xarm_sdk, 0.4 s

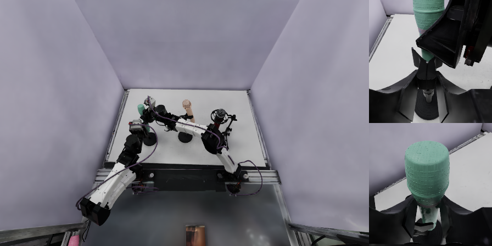R 336 274 227, 43 89 -16, 86 -46 -24, 36. L 265 272 213, 99 6 -11, 6 -100 0, 25. Camera -168 -9 978, 51 2 -86, 1 -100 -1
right.set_servo_cartesian([336.1, 274.1, 227.4, -125.0, -73.3, 8.1])
right.set_gripper_position(332)
left.set_servo_cartesian([264.8, 271.9, 213.0, 178.3, -83.7, 5.0])
left.set_gripper_position(231)

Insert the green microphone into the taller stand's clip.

right.set_servo_cartesian([327.3, 274.4, 248.5, -120.8, -74.6, 5.5])
right.set_gripper_position(0)
left.set_servo_cartesian([264.8, 271.9, 213.0, 178.1, -83.7, 5.1])
left.set_gripper_position(0)
